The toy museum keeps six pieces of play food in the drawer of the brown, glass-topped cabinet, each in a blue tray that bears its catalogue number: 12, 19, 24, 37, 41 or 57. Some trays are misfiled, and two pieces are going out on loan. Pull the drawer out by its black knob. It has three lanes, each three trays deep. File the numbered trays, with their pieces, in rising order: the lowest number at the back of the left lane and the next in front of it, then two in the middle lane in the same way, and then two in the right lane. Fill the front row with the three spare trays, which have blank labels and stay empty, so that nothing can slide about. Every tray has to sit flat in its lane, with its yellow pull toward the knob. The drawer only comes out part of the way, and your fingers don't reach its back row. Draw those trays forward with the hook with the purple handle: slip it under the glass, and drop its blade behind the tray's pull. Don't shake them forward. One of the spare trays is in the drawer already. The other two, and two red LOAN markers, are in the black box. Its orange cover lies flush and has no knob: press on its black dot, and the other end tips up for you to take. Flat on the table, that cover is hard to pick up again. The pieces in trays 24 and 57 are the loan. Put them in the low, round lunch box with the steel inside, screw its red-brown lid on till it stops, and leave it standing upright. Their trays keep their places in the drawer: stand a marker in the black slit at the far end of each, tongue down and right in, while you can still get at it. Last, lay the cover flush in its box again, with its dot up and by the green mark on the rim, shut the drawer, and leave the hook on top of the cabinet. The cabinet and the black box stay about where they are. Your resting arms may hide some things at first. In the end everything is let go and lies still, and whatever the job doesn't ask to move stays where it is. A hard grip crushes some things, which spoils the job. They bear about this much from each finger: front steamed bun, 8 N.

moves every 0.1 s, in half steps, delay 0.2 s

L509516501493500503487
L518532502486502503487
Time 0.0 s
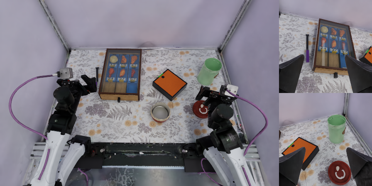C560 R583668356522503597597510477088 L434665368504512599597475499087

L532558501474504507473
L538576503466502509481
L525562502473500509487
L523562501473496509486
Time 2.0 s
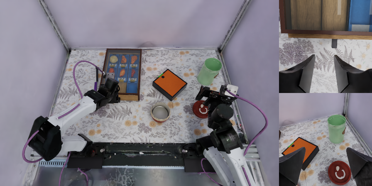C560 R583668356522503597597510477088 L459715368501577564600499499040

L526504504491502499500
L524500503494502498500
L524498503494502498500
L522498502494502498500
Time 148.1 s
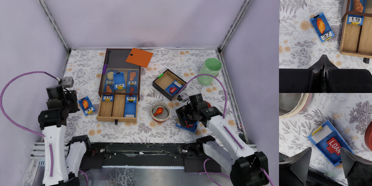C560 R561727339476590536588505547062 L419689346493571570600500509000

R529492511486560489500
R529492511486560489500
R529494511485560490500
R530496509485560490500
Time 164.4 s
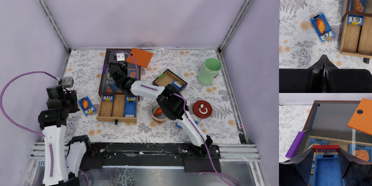C560 R463705416479526594597514518052 L419689346493571570600500509000

hold
hold
hold
R501502498
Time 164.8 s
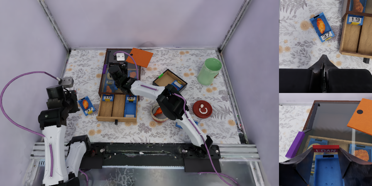C560 R463705416479526594598513518052 L419689346493571570600500509000

R503508495501500503490
R503510495
R505514492502500504490
R508520491
R509520489
R505508492
R503498495503500507490
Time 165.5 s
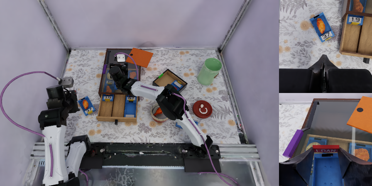C560 R463707415479526594598513518052 L419689346493571570600500509000

R502494494504500505490
R503496495
R504498493
R504498493
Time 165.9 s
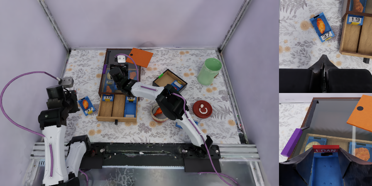C560 R463708415479526594597514518052 L419689346493571570600500509000

R504496493
R500492496
R500492496
R499490497
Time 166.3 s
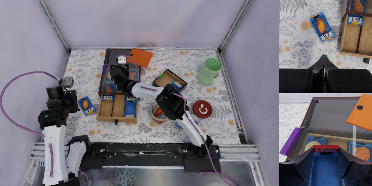C560 R464709415479525594597514518052 L419689346493571570600500509000

R499492497
R497492498
R498496499
hold
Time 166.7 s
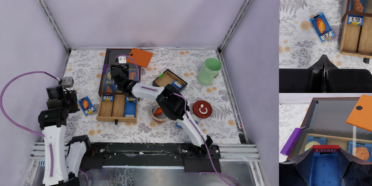C560 R464708415479525595597515518052 L419689346493571570600500509000

hold
R497502498
R495502497
R497502498
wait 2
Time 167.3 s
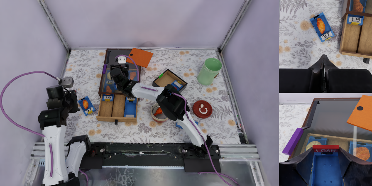C560 R463707414478524595597515518052 L419689346493571570600500509000

R502502504
R502502504
R502502504
hold
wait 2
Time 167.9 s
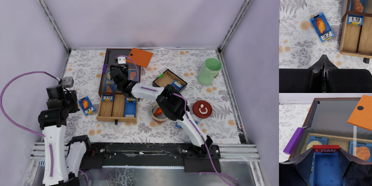C560 R463707414479524595597515518052 L419689346493571570600500509000

hold
R499506502
R499512502
R499516502498500499490
R499520502
R499526502497500498490
R499530502
R499534502496500495490
R499538502496500495490
R499538502496500495490
R499538502496500495490
R499538502496500495490
R499538502496500495490
R499536502496500495490
R499526502
R499514502499500494490
R498508499502500489490
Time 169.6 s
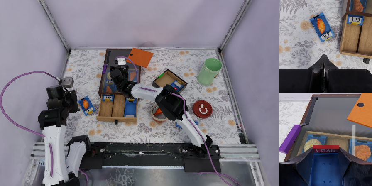C560 R463711414479526594598513518052 L419689346493571570600500509000

R498508499503500483490
R498508496504500479490
R499508494503500476490
R500508493504500474490
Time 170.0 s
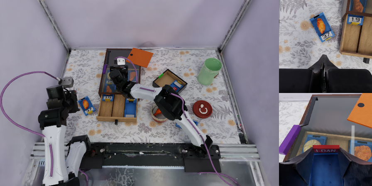C560 R463711415480525595598512517052 L419689346493571570600500509000

R502508494504498479490
R502506494501498484490
R502504494500498488490
R502504494501500491490
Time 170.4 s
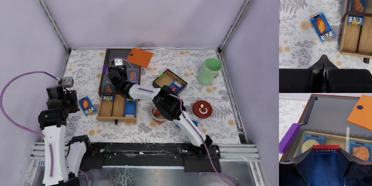C560 R462712415482524595598504517052 L419689346493571570600500509000

R502504494501500491490
R503504495500500493490
R500504496
R501504498
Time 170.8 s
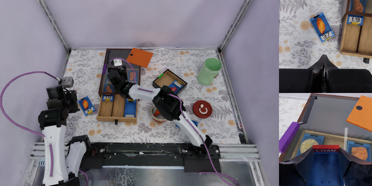C560 R463712414483524595598501517052 L419689346493571570600500509000

hold
hold
R501506498
R501508498
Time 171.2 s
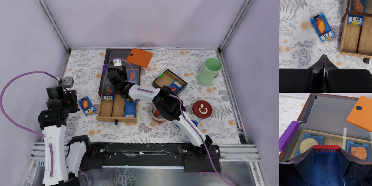C560 R463712414483524595598500518052 L419689346493571570600500509000

R501512498
R501514498497500498490
R501514498
R501514498
R501514498
R501514498
R501514498
R501514498
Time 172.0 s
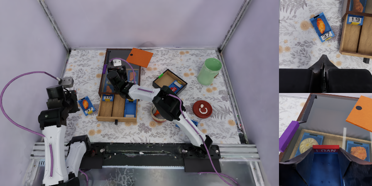C560 R463712414483525595598500517052 L419689346493571570600500509000

R501514498
R501514498
R501512498
R501512498
R501512498
R501512498
R501512498
R501512498
R501512498
R501512498
R501512498
R501512498
R501512498498500499514
R501510498498500499514
R501510498498500499513
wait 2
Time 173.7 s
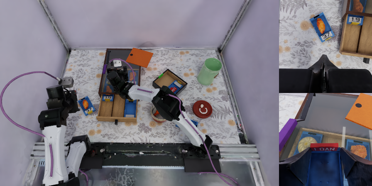C560 R463714414484525595599499516063 L419689346493571570600500509000

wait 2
R501484487
R503472476
R506444468 L511504509500500500514
R507416459 L522508518500498500513
R504410464 L522508518500498500511
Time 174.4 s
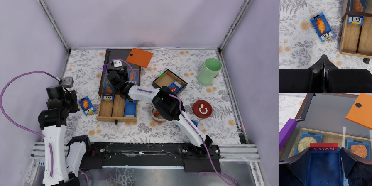C560 R463714414484526595599500516064 L419689346493571570600500509000

R526400462501502503500 L525514528498494499518
R550388465504506509500 L524516534498488499517
R566380471504510512500 L528518539500488500513
R572378472507514519500 L536520544500488500518
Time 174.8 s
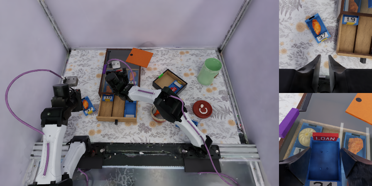C560 R465714407485533593598493519064 L424690348495572570600500506023

R576378477509516523500 L536518548503486499517
R587392474508518521500 L541516552503486499512
R570400487509518523500 L527512543503486499500
R571402488511520524500 L532512546504484500508
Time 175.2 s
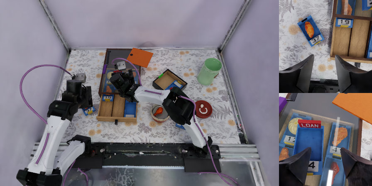C560 R475710400487539591598490518064 L431693354496574568600501506045

R576406489511522524500 L539512551506484499508
R594412481509524520500 L554510557507488500506
R578406492512522522500 L541504552508488498500
R577404494514522523500 L540496556509486496500
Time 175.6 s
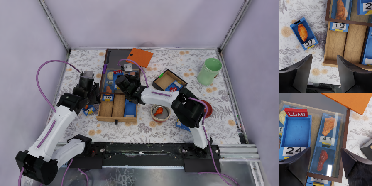C560 R485709394491543590598490515064 L437698359493576564600502508053

R580410489512522522500 L546488562512486496500
R594420481510524518500 L560490571512488496500
R577420490512522519500 L549492557511490497500
R576418491513522520500 L547492556511488497500
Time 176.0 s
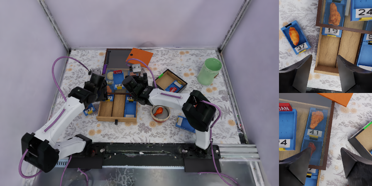C560 R496706389495546589599491510064 L445702366491577563599503511053

R580424489512522519500 L548490559511488497500
R594432481508524517500 L560492566509490496500
R577430490511522516500 L547494556509490496500
R574430488513520517500 L543494551508490498500
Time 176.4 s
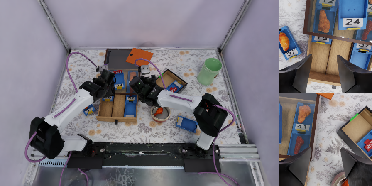C560 R507704384500549587600492505064 L453704372490578562599503513053

R577436482511520516500 L543494551508490498500
R593442476509522515500 L554494557508492498500
R577438487511520516500 L544496547508492498500
R574440488511518516500 L533494537508492498500
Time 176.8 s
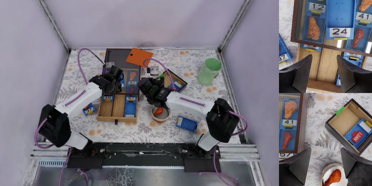C560 R518702380505552585600492500064 L460706379489578562599502515053

R574448483509518515500 L523488531508492498500
R587454474505518515500 L524486534509492501500
R568452482507516516500 L520488529507494500500
R568452482507516516500 L513488520506496502500
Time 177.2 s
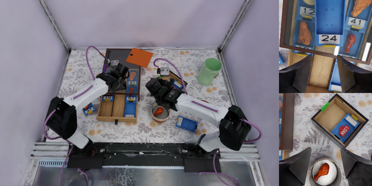C560 R530699375510554584599492493064 L465708384489578561599502516053

R570458478505514515500 L506486513506496502500
R584464472504516512500 L504484512507496500500
R568462479508514514500 L503484511507496500500
R565460479508514514500 L503486511506496502500
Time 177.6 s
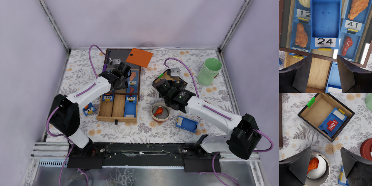C560 R541698371514557581599493488064 L467709385488578561599501517053

R569466477506514513500 L504486509506496502500
R581468473503514511500 L503490507
R568468479505512510500
R564468477506510509500 L496504500
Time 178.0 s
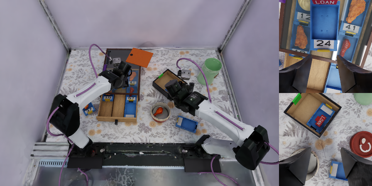C560 R552696366518560578598494482064 L468707387488576564598501518053

R567472476505508508500 L497504498
R580474470503510507500 L497504498
R565470479506508506500 L497504498
R562470477505506503500 L498504499
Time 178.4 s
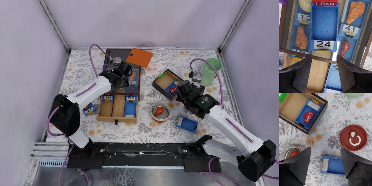C560 R563695361521563574597497475064 L468706387487576564598501519053

R563474476503504502500 L498502499
R576474473502506504500 L498502499
R565472479507506504500 L497502498
R559474478506500502500
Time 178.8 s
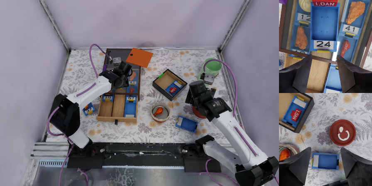C560 R574694356525567570595497469064 L468707387487576564598501519053

R559476478504498500500
R573474475503500502500
R558472482507500500500
R548468488510494499500
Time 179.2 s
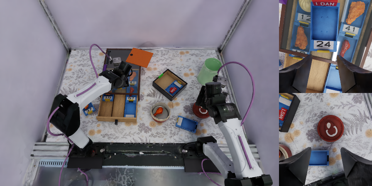C560 R586694350528571565593498462064 L468707387487576564598501519053

R539464494511490497500
R548460495514494497500
R548456499516496493500
R535450508517490492500
